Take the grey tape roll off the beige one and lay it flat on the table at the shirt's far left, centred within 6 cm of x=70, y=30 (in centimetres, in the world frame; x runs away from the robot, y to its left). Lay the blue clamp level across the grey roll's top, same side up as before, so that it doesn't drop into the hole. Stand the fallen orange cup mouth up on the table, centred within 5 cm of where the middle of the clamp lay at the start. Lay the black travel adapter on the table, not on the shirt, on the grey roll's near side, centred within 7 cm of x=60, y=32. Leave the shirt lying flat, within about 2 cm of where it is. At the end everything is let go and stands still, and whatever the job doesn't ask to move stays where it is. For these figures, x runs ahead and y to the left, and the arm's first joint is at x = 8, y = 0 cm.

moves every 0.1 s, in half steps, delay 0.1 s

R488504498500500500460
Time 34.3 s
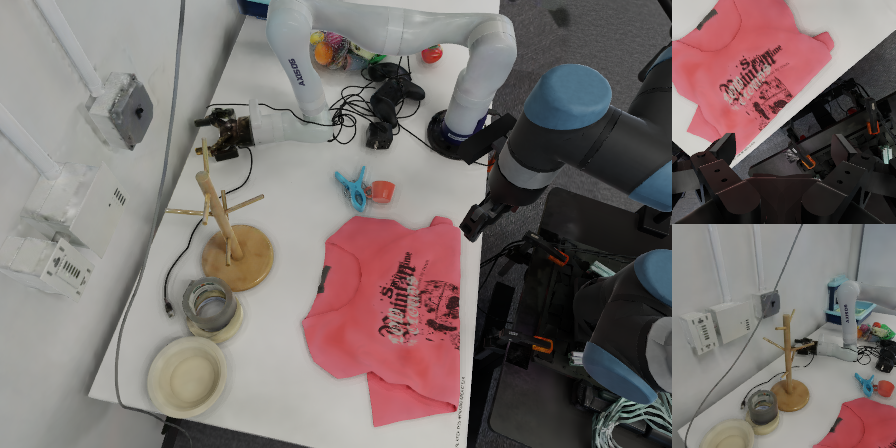C564 R557675335500600498581502559085

R476510494502500501460
R441522487504500502460
R409536479507500504490
R371550470508500506467
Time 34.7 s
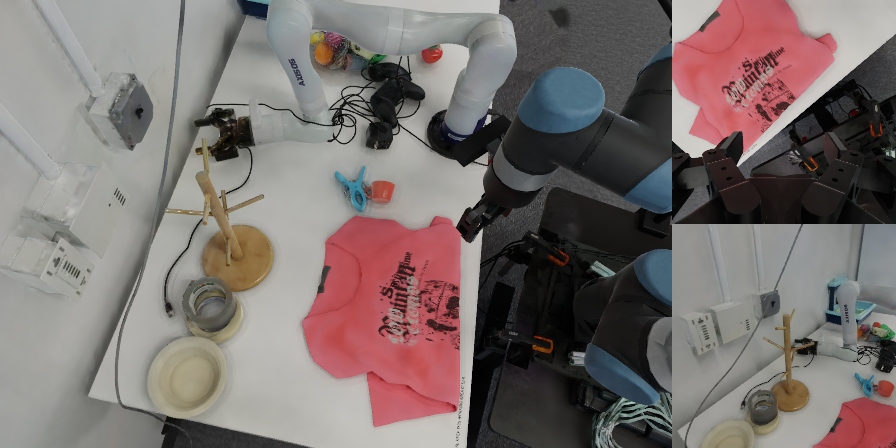C564 R554676335499600498581502559065

R339562463510498507482
R319570457511498508495
R305576454513498509495
R300580451513498509500
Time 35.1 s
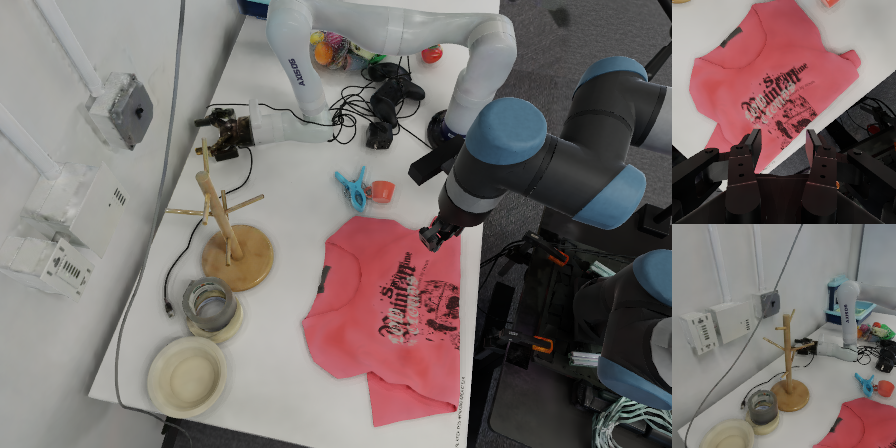C564 R536682331496600502580502559040

R295582451513500509500
R294582450513500509500
R294582450513500509500
R294582450513500509500
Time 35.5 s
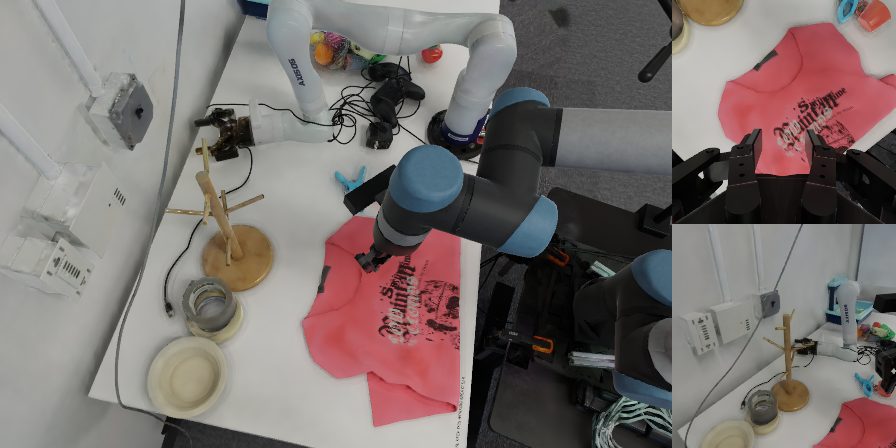C564 R509692325492599508580502560040

R294584448513498509500
R295584451513498509500
R295584451513498509500
R295584451513498509500
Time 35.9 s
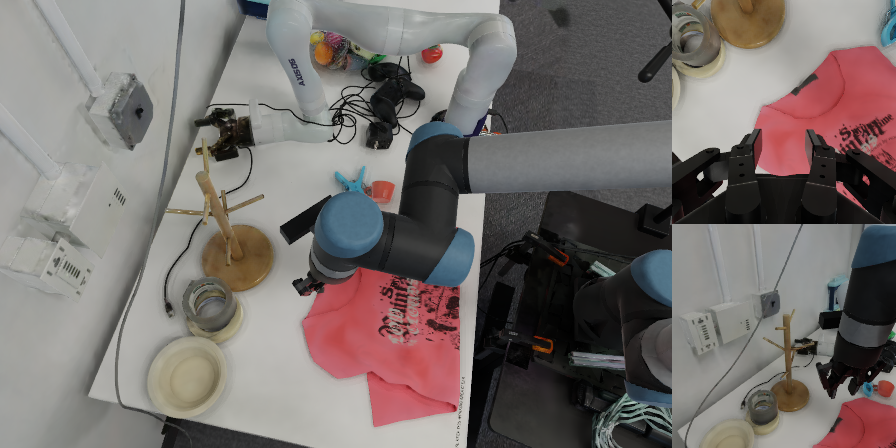C564 R487701320488598513580502560040

R295584451513500509500
R295584451513500509500
R295584451513500509500
R303580453514500507500
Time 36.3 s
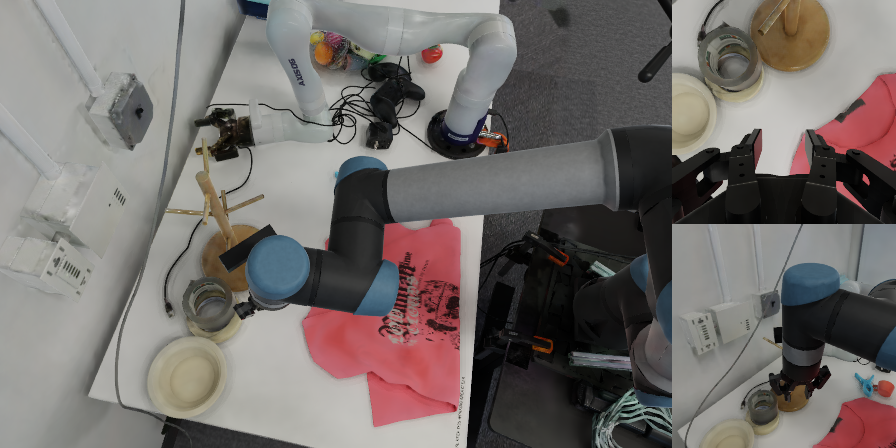C564 R462710314484597518580501561040

R311578455512498507500
R338570460511498506500
R360562465509498505500
R394548474507500504500
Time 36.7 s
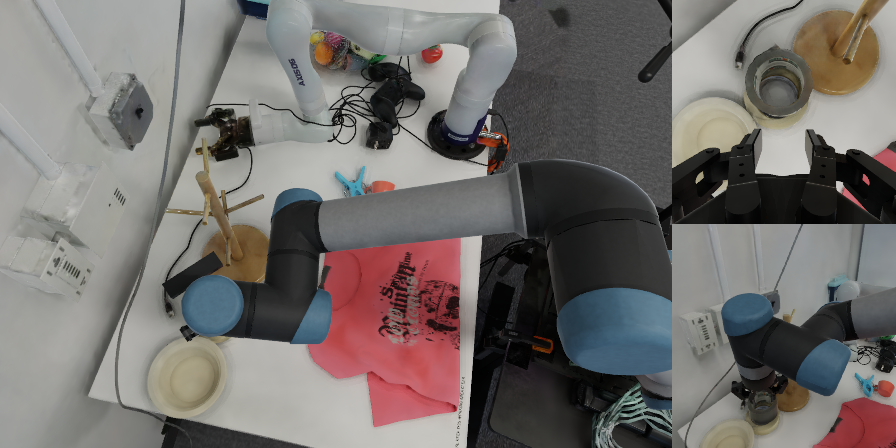C564 R439718309481595523579501561040

R423538480505500503500
R453526486
R472518492
R487512495
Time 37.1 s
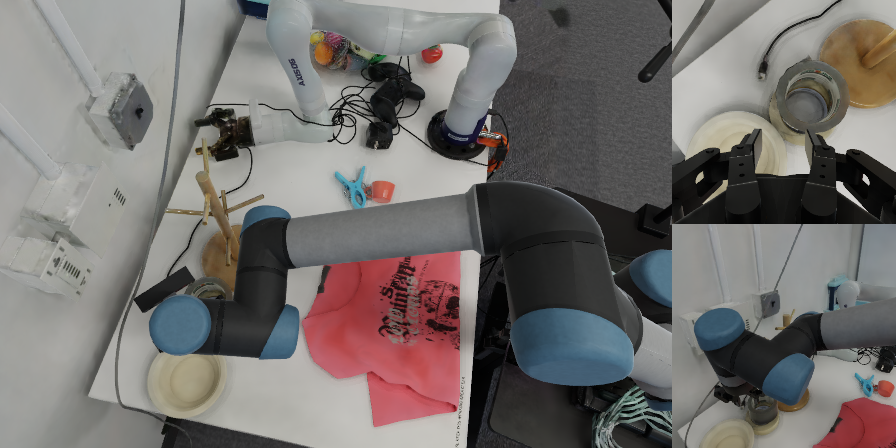C564 R429723307479594525579501561040

R495510497
R501508498
R503508499
R503506499
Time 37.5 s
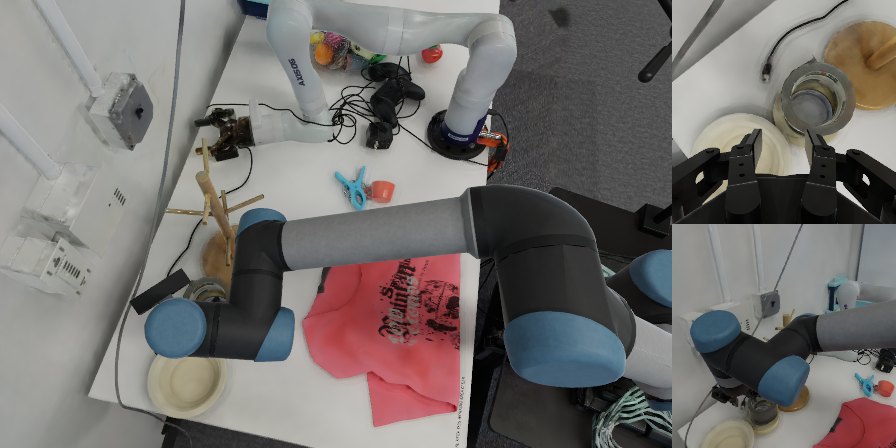C564 R427723306479594526579501561040

R503504499
R502504501
hold
hold
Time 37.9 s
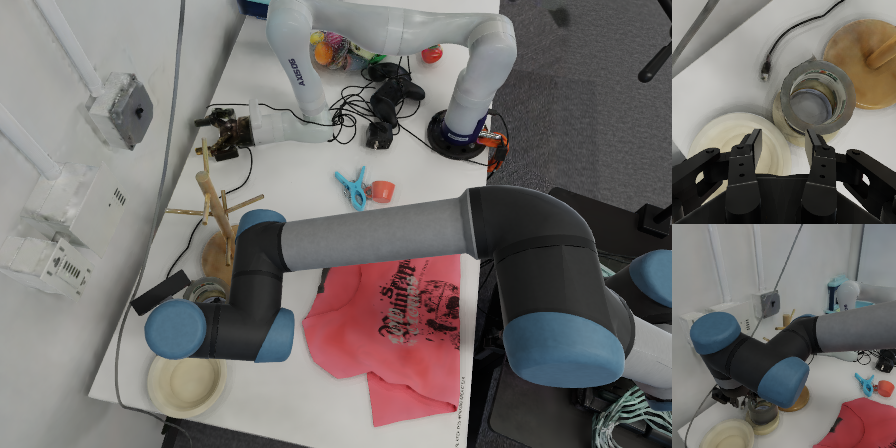C564 R427724306479594526579501561040

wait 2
R496508507
R492516511
R482538526
R470556540
R466566548
